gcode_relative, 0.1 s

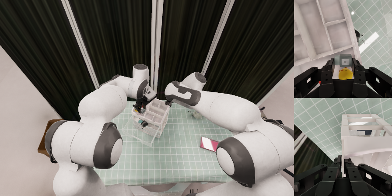R 561 -81 248, 22 37 -90, -88 48 -1, 5. L 524 87 232, -11 0 -99, -71 70 8, 34. Camera -45 71 1073, 62 -2 -79, -3 -100 0

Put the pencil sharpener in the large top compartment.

T1 G91 G1 X0.0 Y0.0 Z0.0 A0.0 B0.0 C0.0 S0.0
T2 G91 G1 X0.0 Y-0.2 Z-1.1 A0.0 B0.0 C0.0 S0.4
